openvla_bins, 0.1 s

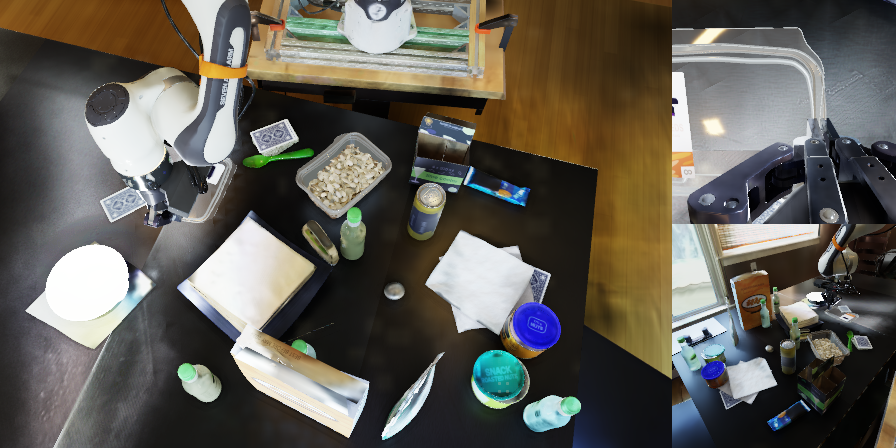R -321 -18 1059, 2 45 89, -28 86 -43, 5. Camera 1001, 0 -45 -89

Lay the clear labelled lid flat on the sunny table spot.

128 128 128 128 128 128 0
